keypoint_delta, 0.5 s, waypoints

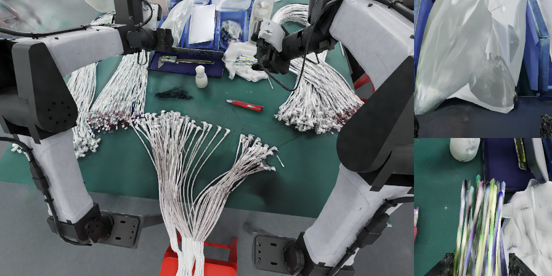R 127 384 406, -61 71 35, 26 -23 94, 35. L -192 421 576, 18 61 77, 97 0 -22, 78. Camera 522, -5 92 39, 100 6 0

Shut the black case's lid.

R500502501509491533491508466 L502561474501533467494532475
